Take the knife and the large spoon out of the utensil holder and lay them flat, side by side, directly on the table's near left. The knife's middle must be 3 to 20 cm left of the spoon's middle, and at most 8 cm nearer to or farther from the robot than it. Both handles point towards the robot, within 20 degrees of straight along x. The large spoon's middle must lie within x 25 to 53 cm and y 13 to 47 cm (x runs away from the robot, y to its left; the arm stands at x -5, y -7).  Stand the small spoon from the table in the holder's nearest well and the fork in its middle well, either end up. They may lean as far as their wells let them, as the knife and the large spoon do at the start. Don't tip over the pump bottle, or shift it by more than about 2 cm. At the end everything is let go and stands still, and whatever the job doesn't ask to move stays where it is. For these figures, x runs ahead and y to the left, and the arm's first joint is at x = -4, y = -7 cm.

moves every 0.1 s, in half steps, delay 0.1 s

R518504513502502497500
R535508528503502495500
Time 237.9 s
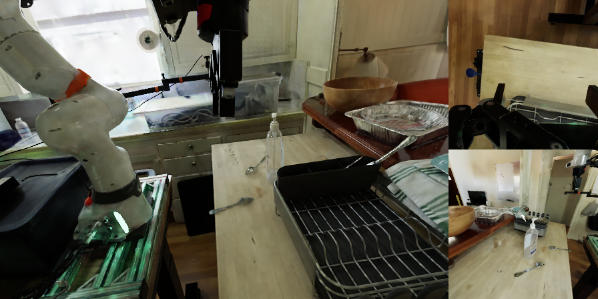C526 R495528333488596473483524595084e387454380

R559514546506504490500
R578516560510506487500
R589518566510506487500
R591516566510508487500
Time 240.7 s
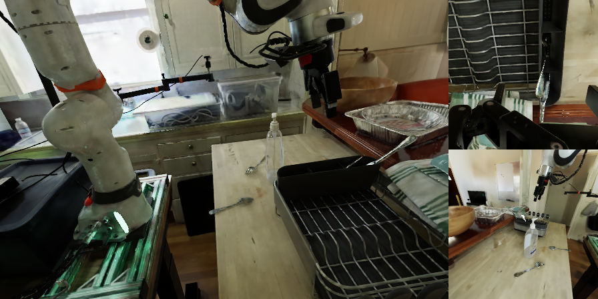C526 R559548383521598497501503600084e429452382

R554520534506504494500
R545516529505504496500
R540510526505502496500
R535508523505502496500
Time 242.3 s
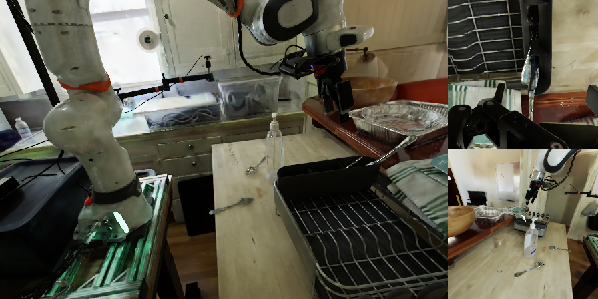C526 R569554390524597499504501600084e440455384

hold
hold
hold
hold
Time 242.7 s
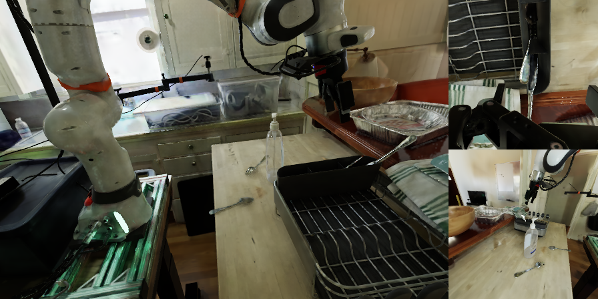C526 R570554390524597499504500600084e440455384

hold
R503508499497504498495
R507516500490508497495
R516532500482518494486
R524548498472524493490
R531558499466530491481
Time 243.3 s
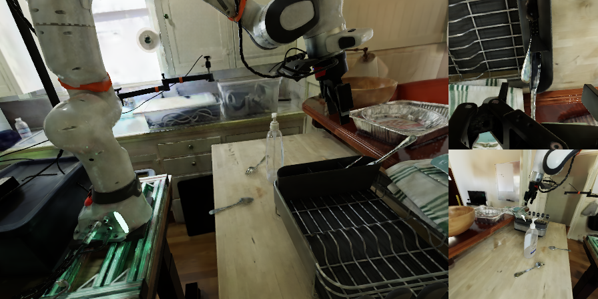C526 R571557391526596492512505599069e443456385

R536562498464532490490
R541562494462534489482
R547560488462534489490
R547562479462534489482
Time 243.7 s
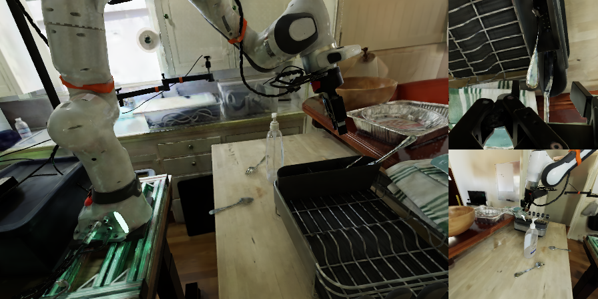C526 R576567393527592473528520594048e450460389

R546562474461534491490
R538544471469526493492
R534538467474518496500
R528530461480512498500
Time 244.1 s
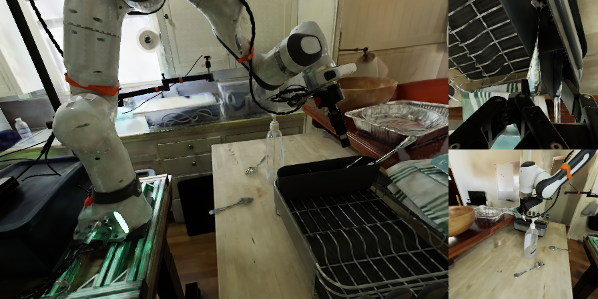C526 R580577393526587458541529586038e459466394

R524524456482510499500
R518520457485508498500
R511510465487504499500
R508508470488502500500
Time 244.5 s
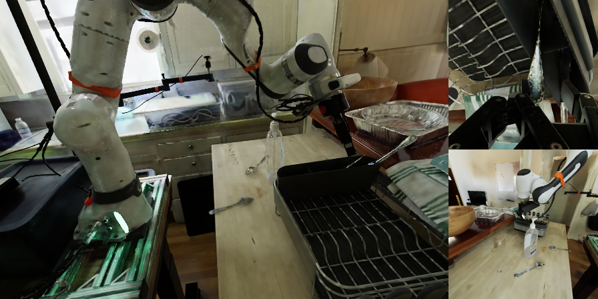C526 R583582389525586455545531584038e464470396

R507504472488500500500
R507504472491500499500
R507506472491500499500
R507508472491500499500
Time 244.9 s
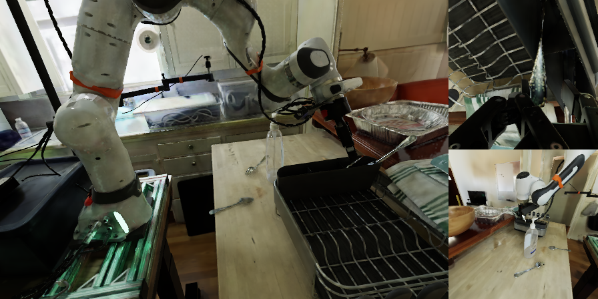C526 R584584388524585454545532583038e465472396

R509510473491500499500
R508506475492498498500
R509500477492498498500
R507496481494498499500
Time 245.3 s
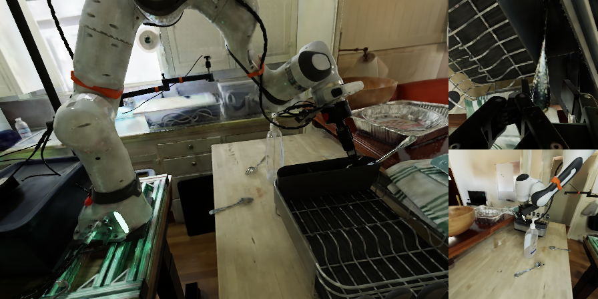C526 R584586387523585453546533582038e466472397

R506492482494498499500
R506492482494498499500
R506494482494498499500
R505494484
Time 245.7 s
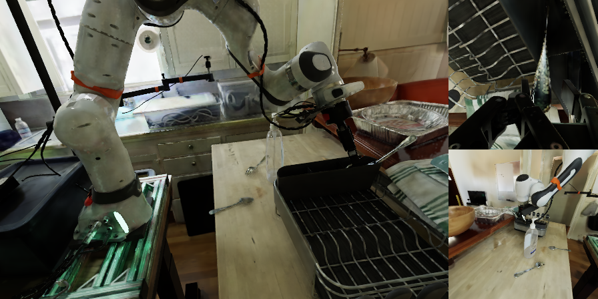C526 R585585386524584452545534582038e467473397

R502496489
R500498496
hold
hold
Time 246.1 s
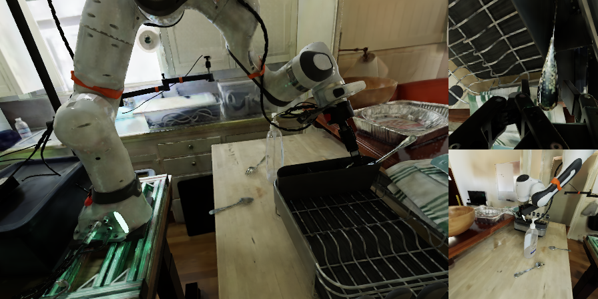C526 R585585384525583451545535582038e467473396

R499500502500500500462
R499500502500500500462
R499500502500500500465
R499500502500500500475
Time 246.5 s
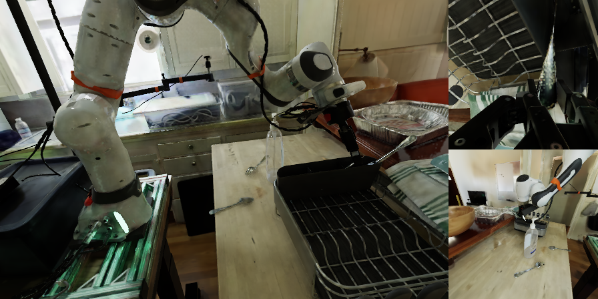C526 R585585384525583451545535582018e467473396

R499500502500500500482
R499500502500500500482
R501478505500500500482
R504458509
R503416511
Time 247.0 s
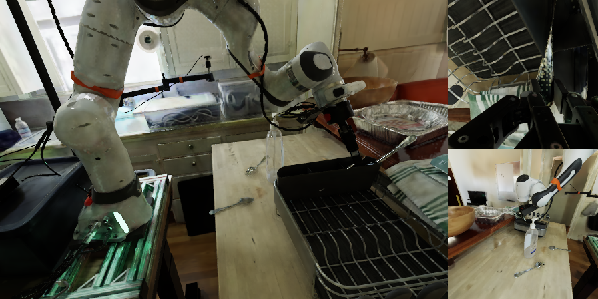C526 R586584385525583451545535582018e466472396

R497382512
R485348514
R475332515501500505490
R461344530497488512490
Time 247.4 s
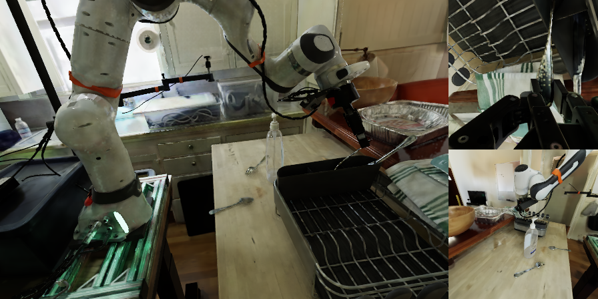C526 R588567386528581449547535581018e462469396

R453362544493474517490
R446402561488462521490
R444432571483456520490
R443458573478450522490
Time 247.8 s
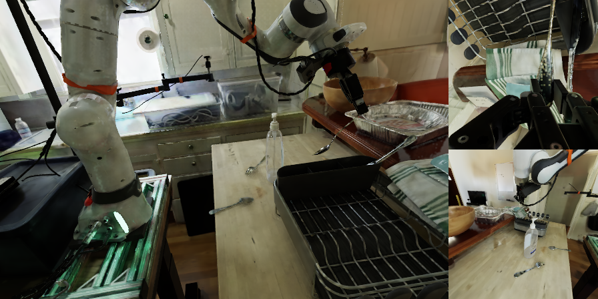C526 R585548394531580449533541585018e454463396

R443472573476448521490
R444480571475448522490
R445482570476448521490
R447486571474448520490
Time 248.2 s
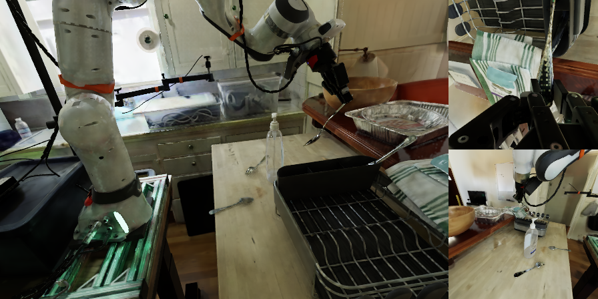C526 R581546407538577449508552585018e450461397

R447490571474448520490
R448498572474448520490
R450502573474446520490
R453506572475446518490
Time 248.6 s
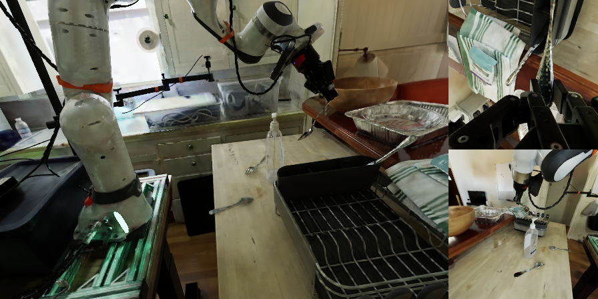C526 R576547420545574450483562576018e447460399

R456508571475446518490
R456512571476444516490
R456516571476444516490
R454518570476444516490
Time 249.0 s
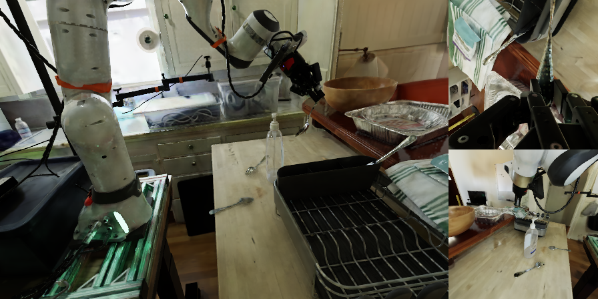C526 R572550432552572453461569561018e445459401

R453520568476444516490
R451522567476444516490
R451522564476444516490
R449524563476446516490
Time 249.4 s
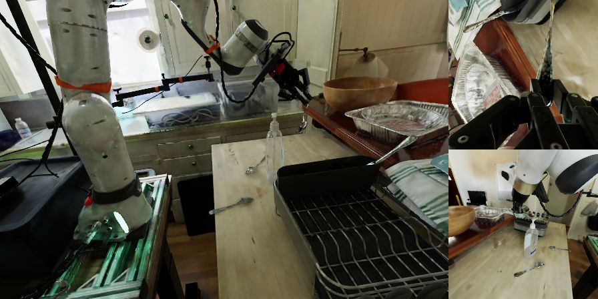C526 R567555444558571459442571540018e444459402

R449526563476446516490
R447528562476446516490
R448530560476444516490
R448532560476444516490
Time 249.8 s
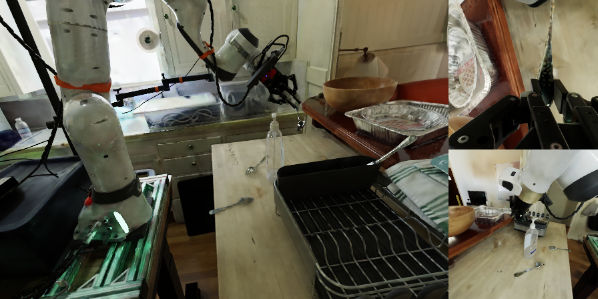C526 R560561455562571467430569516018e443459404

R449534558475444515490
R448536557475446515490
R448540557475446515490
R448544557475446515490
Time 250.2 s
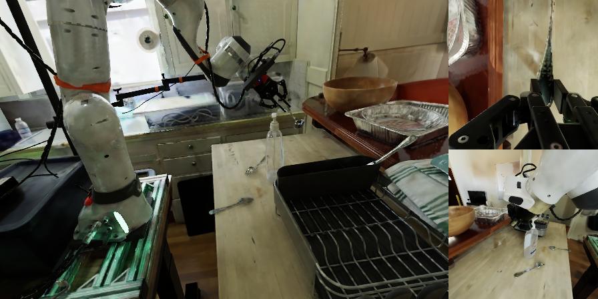C526 R553567464565572475424564489018e443459405

R448546557476446516490
R447548555476446516490
R445546554476446516490
R444548551475446515490
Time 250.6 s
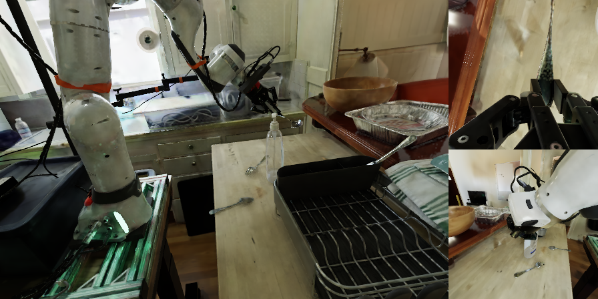C526 R546574473565574483426556463018e443460407

R444548551475444515490
R443548550476444514490
R442550547477446515490
R441550544477446515490
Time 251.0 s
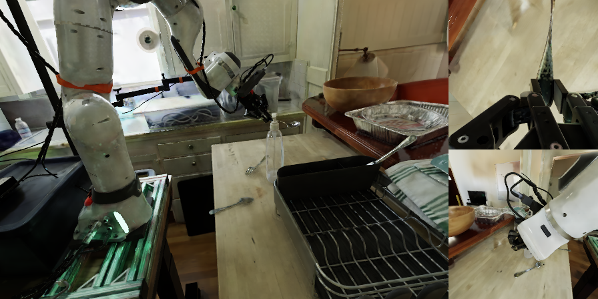C526 R538582480563577491436545438018e445462409

R441552544476446516490
R441552542477446515490
R441552542477446515490
R440554539477446515490
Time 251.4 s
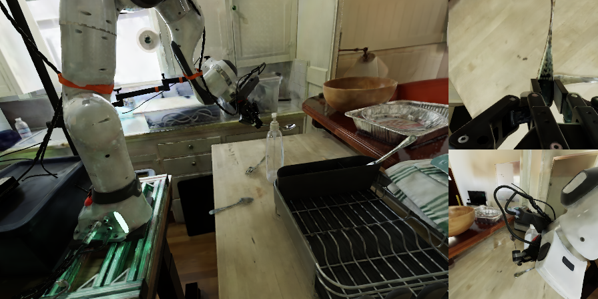C526 R529591486559581497451533419018e447464411

R439556536477444515490
R440558534477444515490
R439558532477444515490
R442560531477446515490
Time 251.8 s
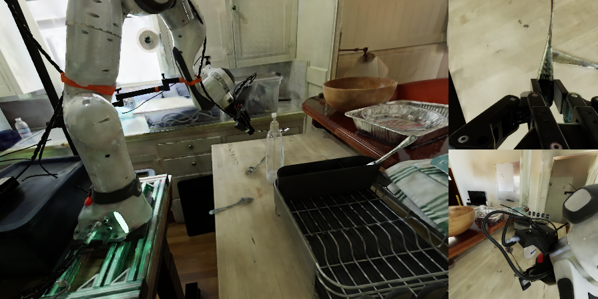C526 R520600491553585502472519406018e449467414

R443562529479446516490
R450566526479446516490
R457568526479448516490
R473548521486460512490
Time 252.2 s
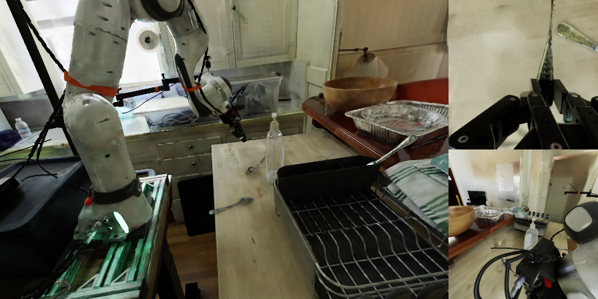C526 R512610494546589504496506400018e453470417

R483546520489468510490
R492540518495474509490
R495538516495476509490
R498532515496480507490
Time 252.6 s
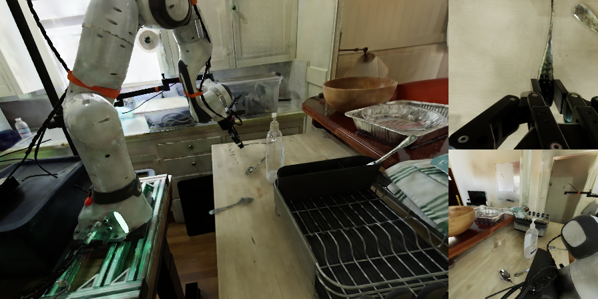C526 R508618495542591504510500400018e456474420

R501528514499484506490
R504522514502490504490
R504518514503492502490
R505514512503494502490
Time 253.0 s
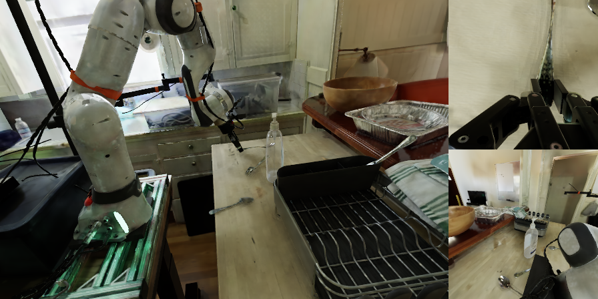C526 R508623495540591504515497401018e458477422

R506512510505498503490
R506510510505500503490
R508510510506500501490
R508506510
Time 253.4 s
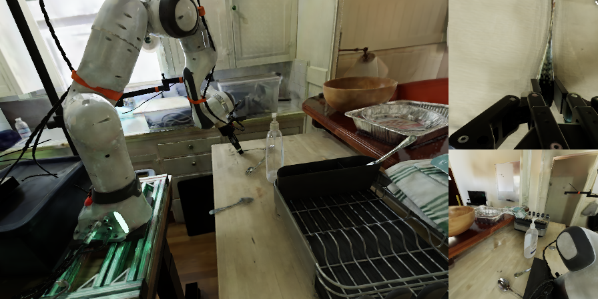C526 R508625495540592504516497401018e460479422

R507500509
R505498508
R503498506
R503498506
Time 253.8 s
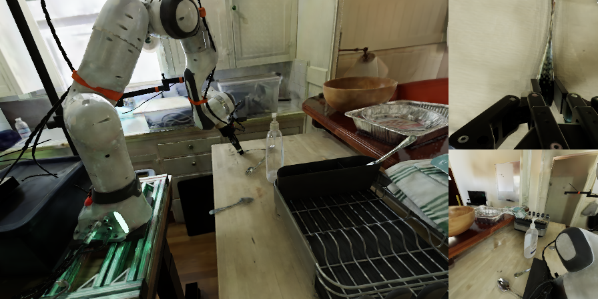C526 R508626495540591504516497401018e460479423

R503498506
R503498506
R504498505
hold
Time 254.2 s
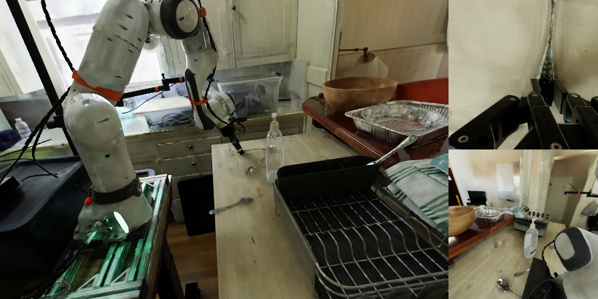C526 R508626496540592506516499401018e460479423

hold
hold
hold
R497500501499500502518
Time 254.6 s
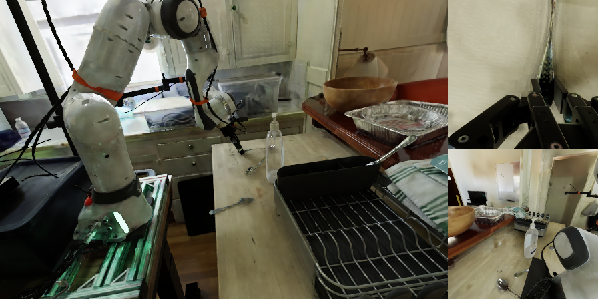C526 R509625496540592506516500401018e461480422

R497498501499500502518
R497498501499500502518
R497500501499500502510
hold
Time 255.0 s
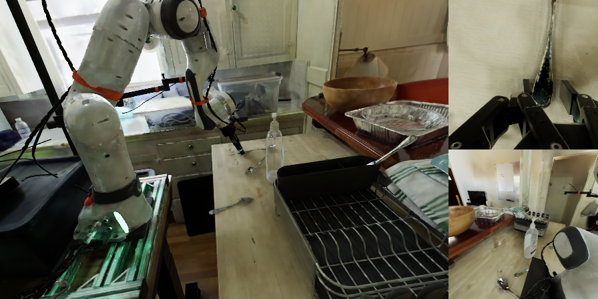C526 R509625496540592506516500401036e461480422

hold
hold
hold
hold
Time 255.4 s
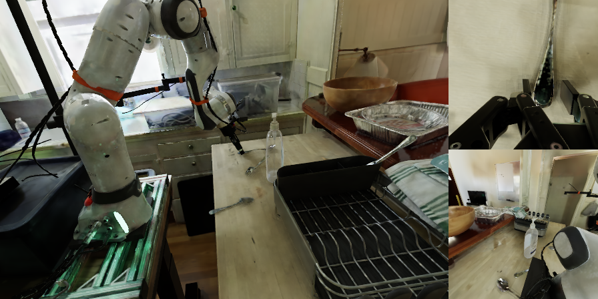C526 R509625497539592506516500401036e461480422

hold
hold
hold
hold
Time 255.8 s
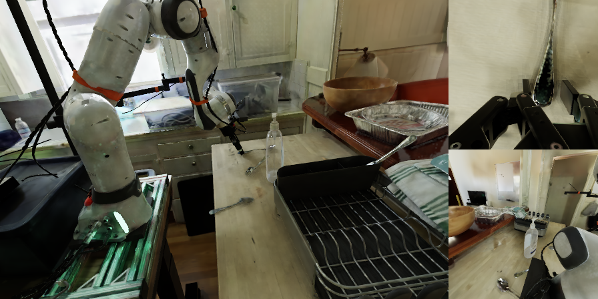C526 R508626497539592506516500401036e461479422

hold
R498476496
R493454496
R494430487501516498514
R494410471500532496514
R495404457500544496517
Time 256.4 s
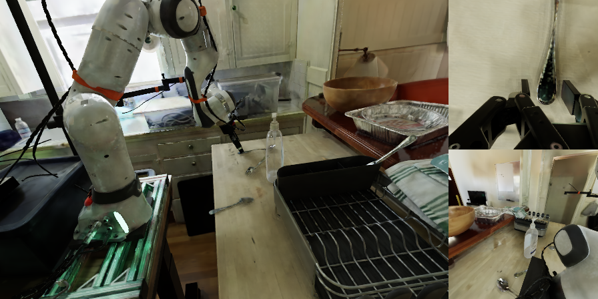C526 R508621498537593505510501401048e459477420

R493406449500550496508
R490412446502554497505
R491418444502556497500
R492422442502558497500
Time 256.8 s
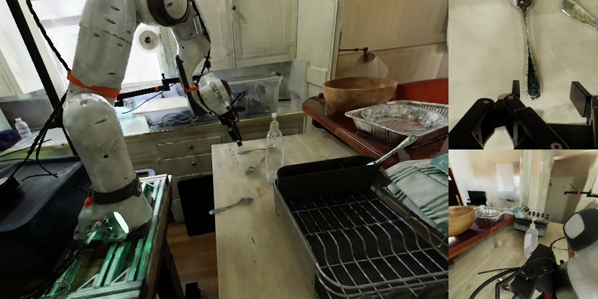C526 R508610493537593496486502401056e453470417

R494424443502560497500
R494426443505560496500
R494426443505560496500
R494426443503560495500
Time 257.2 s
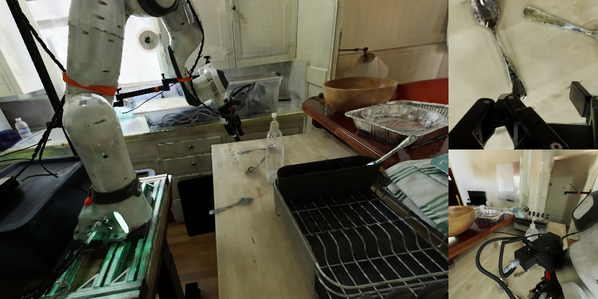C526 R508601487534593487459502409055e448465413

R495426441503560495500
R495428441503558495500
R493428440503558495500
R494430439503560495500
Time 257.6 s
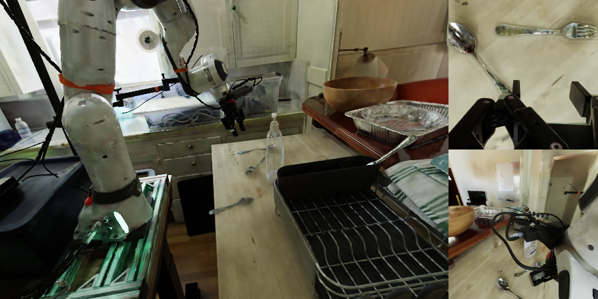C526 R508593481528594480436503424055e444462410

R494432439503560495500
R495434437503560495500
R495436437504560493500
R496438432504560493500
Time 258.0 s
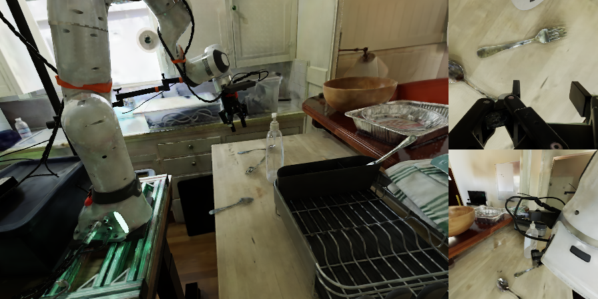C526 R507586474521594474417503444055e439459406

R497442431501560494500
R496446428501560494500
R497448426501560494500
R498454425503560495500
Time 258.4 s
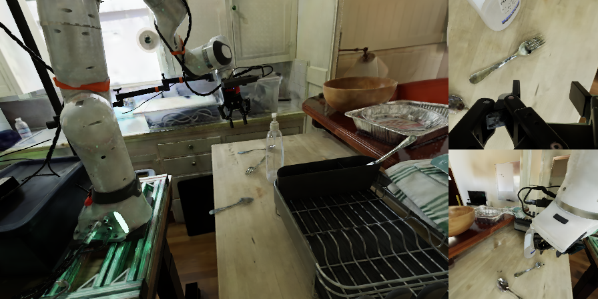C526 R507580466513595470405503469055e436456403

R498458420503562495500
R498464417501562494500
R498468417501562494500
R496476416501560494500
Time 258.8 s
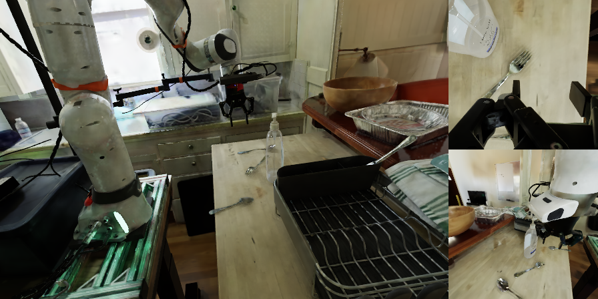C526 R507576456503595470400503497055e433455399

R495482418501560494500
R495490418501562494500
R495494418501562494500
R494500420500562496500
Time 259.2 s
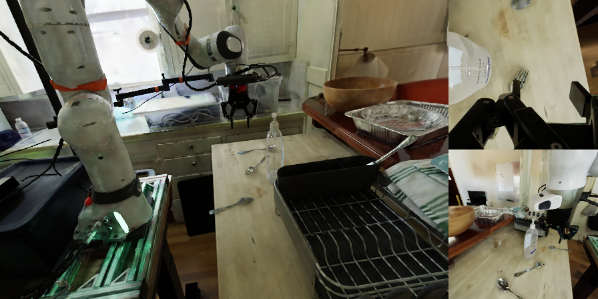C526 R507576446495596471403502525055e432454396

R493506421500562496500
R494512424500562496500
R493516429501562494500
R496520432501560494500
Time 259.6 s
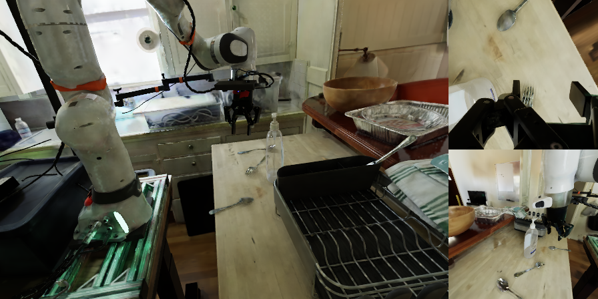C526 R506579436485596474414501551055e432453394

R498524436502560492500
R501530440502560492500
R501534443502562492500
R502538445502562492500
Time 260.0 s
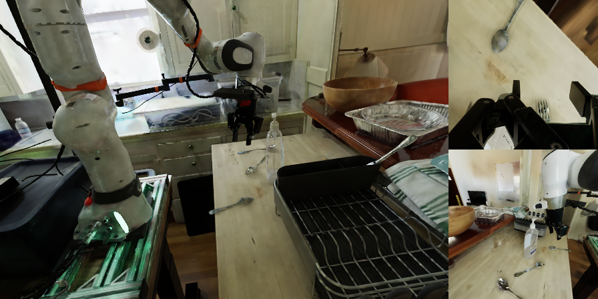C526 R506584428479596480431500573055e433453392

R504542446501562494500
R504554442501560494500
R504564438501556494500
R504556449500544496500
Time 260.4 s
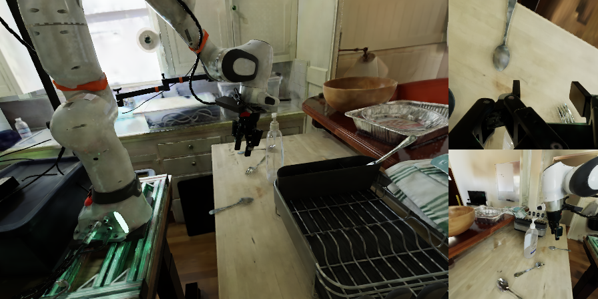C526 R505591420475596489454498589055e435454391

R503560451499530495500
R505564452499520495500
R507566453499514495500
R506560455498512496500
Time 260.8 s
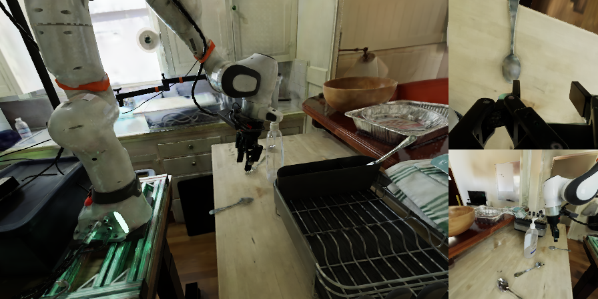C526 R505600413474596492464498593055e439455390

R507552457498508496500
R508542463496504495500
R509534468496502495500
R508528470496500495500
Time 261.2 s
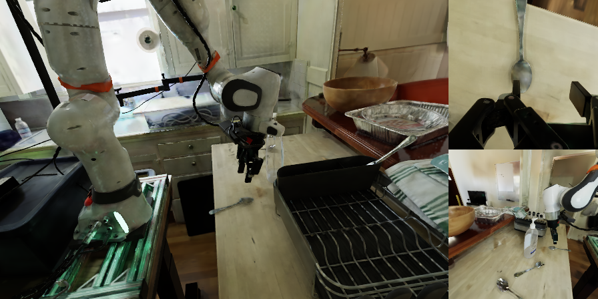C526 R505607409473596493467497595055e444457390

R510524471496500495500
R510520471497498494500
R511518469497498494500
R508518470496498495500
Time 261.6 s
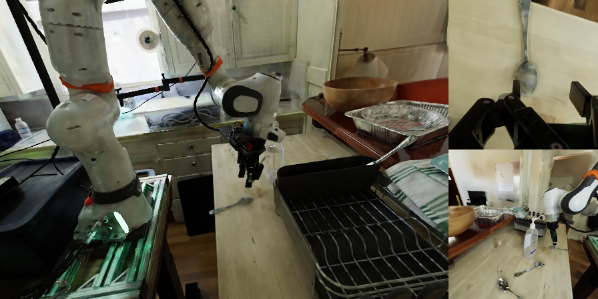C526 R505610407473596494468497595055e447458390

R508518470496498495500
R508514475494498494500
R509508477494498494500
R508504479494498494500
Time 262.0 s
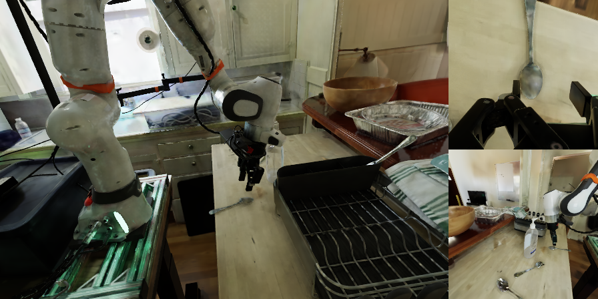C526 R505612406473596494468497595055e448459390

R508502482494498494500
R508500482494498494500
R508500482494498494500
R506500485496500495500
